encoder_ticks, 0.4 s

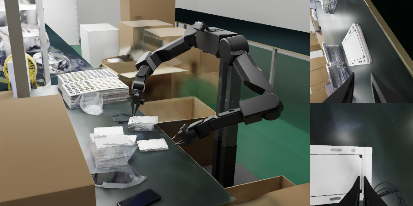R joints -52 34 79 -90 -47 10 51, 451 -80 75, 30 36 -88, 92 -37 16, 6. L joints -6 -54 -24 100 -55 -13 19, 352 278 52, 59 -58 -56, -40 39 -83, 27. Camera 1004 1740 836, -33 -88 -34, -94 35 0
1461,2433,2944,1020,1518,2164,2631,6,1977,1432,1771,3186,1428,1895,2269,27

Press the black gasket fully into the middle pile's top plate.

1454,2419,2951,998,1479,2145,2740,7,1977,1432,1771,3186,1428,1895,2269,29
